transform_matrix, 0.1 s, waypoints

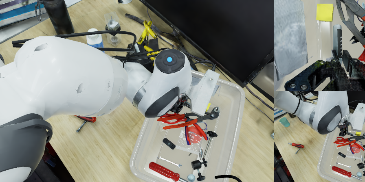R 678 -162 49, 30 -10 -95, -92 -29 -26, 16. Camera 309 -282 813, 33 32 -89, 69 -72 0
matrix: 0.250 -0.921 0.298 0.678 -0.951 -0.292 -0.105 -0.162 0.183 -0.257 -0.949 0.049; gripper: 0.016

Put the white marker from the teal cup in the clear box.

matrix: 0.247 -0.923 0.295 0.678 -0.952 -0.288 -0.104 -0.162 0.181 -0.255 -0.950 0.049; gripper: 0.034
